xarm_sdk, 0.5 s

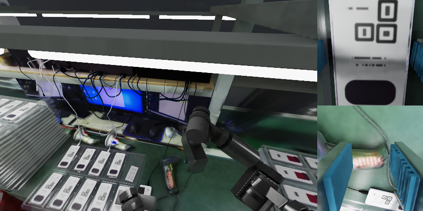R 353 -132 187, 1 -2 -100, -99 -13 -1, 30. L 256 79 20, 20 -2 -98, -15 -99 -1, 70. Base. Camera 57 0 741, 80 0 -60, 0 -100 0
right.set_servo_cartesian([352.6, -131.9, 187.5, -179.6, -1.3, -82.5])
right.set_gripper_position(350)
left.set_servo_cartesian([256.2, 78.7, 19.8, -179.6, -11.5, -8.8])
left.set_gripper_position(804)
base.move(0.0, 0.0, 0.0)

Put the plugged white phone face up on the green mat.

right.set_servo_cartesian([352.6, -132.0, 187.5, -179.5, -1.3, -82.5])
right.set_gripper_position(335)
left.set_servo_cartesian([270.4, 75.8, 97.3, -179.4, -11.6, -8.7])
left.set_gripper_position(798)
base.move(0.2, 0.0, 0.0)
